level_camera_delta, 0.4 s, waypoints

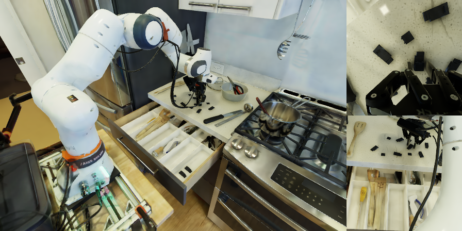R 161 623 926, 0 100 0, -22 0 97, 36. Camera 638, -1 62 79, 100 1 0

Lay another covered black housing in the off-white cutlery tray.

R500500500500500500465
